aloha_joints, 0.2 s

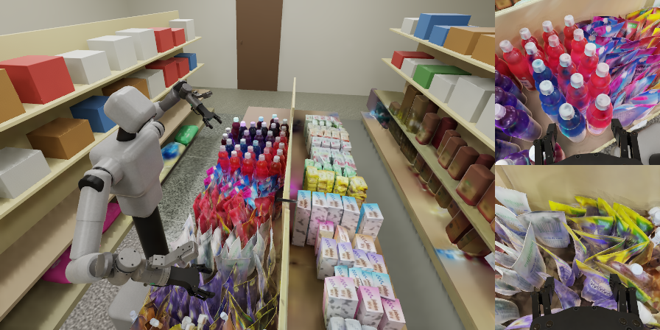R joints 5 44 34 -102 -2 58 72, 469 -437 238, 76 31 -57, 37 -93 -1, 72. L joints 72 46 -110 -122 -58 58 -65, 262 425 357, 75 -32 -58, -41 -91 -1, 72. Camera 657 -879 974, -13 82 -55, 99 16 0
[1.264, 0.807, -1.915, -2.129, -1.009, 1.009, -1.133, 1.00, 0.080, 0.773, 0.596, -1.775, -0.027, 1.018, 1.263, 1.00]

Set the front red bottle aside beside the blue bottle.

[1.251, 0.803, -1.887, -2.134, -1.016, 0.986, -1.125, 1.00, 0.080, 0.773, 0.596, -1.775, -0.027, 1.018, 1.263, 1.00]
